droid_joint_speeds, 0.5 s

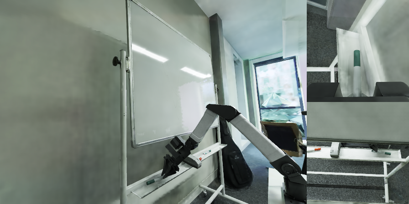R joints 6 129 74 8 -40 -69, 509 130 42, 45 69 -56, 87 -19 46, 14. Camera 39 686 392, 69 -72 10, -72 -70 -3

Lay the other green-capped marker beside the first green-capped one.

[-0.23, -0.18, -0.13, 0.03, -0.09, 0.35, 1.00]
